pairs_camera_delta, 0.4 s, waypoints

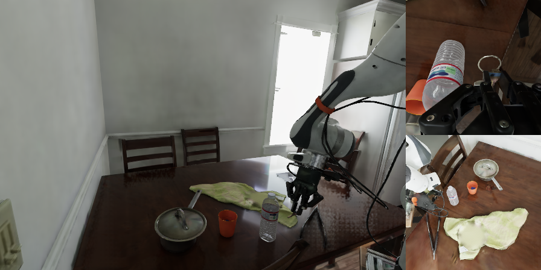R 344 276 722, -29 95 4, 50 19 -85, 17. Camera 572, 3 -98 -22

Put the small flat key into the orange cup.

position x=-75 y=-80 z=-39 rotation rx=+10.8 ry=+1.7 rz=-14.8 grip=-17
